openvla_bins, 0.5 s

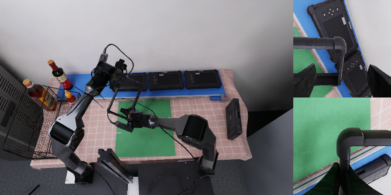R -82 87 962, -18 -6 98, -90 -39 -19, 5. L -129 -109 858, 11 -3 99, 36 -93 -7, 64. Camera 965, -2 -51 -86

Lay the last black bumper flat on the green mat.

142 149 122 102 142 156 0 81 120 128 135 93 143 165
